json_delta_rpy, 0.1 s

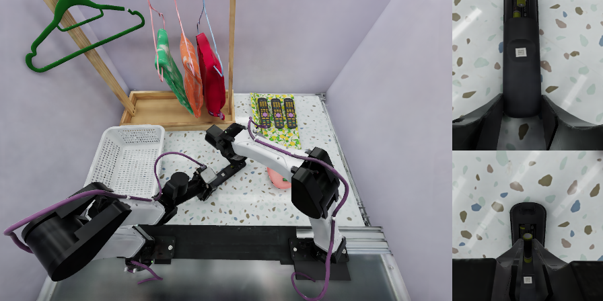R 326 -26 60, 34 -37 -87, -78 -63 -4, 9. L 238 86 19, 54 -71 -45, -79 -61 1, 47. Camera 29 26 703, 47 0 -88, 1 -100 0

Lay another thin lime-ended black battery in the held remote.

{"right": {"position": {"x": -0.3, "y": 0.3, "z": -0.6}, "rotation": {"roll": -0.9, "pitch": -0.6, "yaw": -0.3}, "grip": 0.00}, "left": {"grip": 0.01}}
